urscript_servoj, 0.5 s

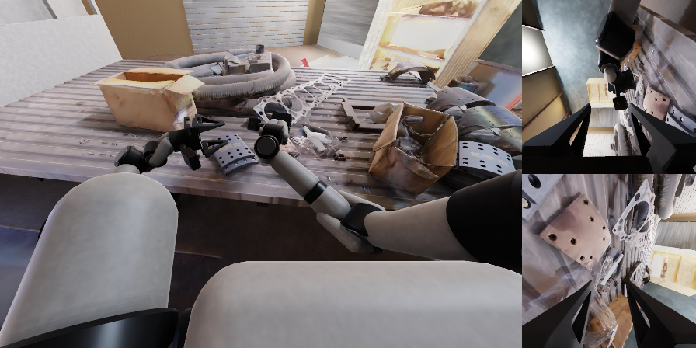R joints -20 -4 -41 -95 -105 60 -72, 652 -21 165, 76 -22 -61, 58 -18 79, 49. L joints -5 41 11 -100 -16 -75 -32, 497 168 256, 30 -95 0, 0 0 -100, 59. Torso joints 440. Base. Camera 65 61 536, 70 0 -72, 0 -100 0
servoj([-0.3421, -0.0647, -0.7242, -1.6527, -1.8286, 1.0440, -1.2541]) # right
rq_move(115) # right
servoj([-0.0878, 0.7228, 0.1844, -1.7373, -0.2831, -1.3121, -0.5640]) # left
rq_move(89) # left
set_torso([0.440])
set_base([0.000, 0.000, 0.0000])

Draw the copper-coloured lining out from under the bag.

servoj([-0.2364, -0.0955, -0.6916, -1.5709, -1.7502, 1.0124, -0.9916]) # right
rq_move(114) # right
set_base([0.000, 0.000, 0.0003])
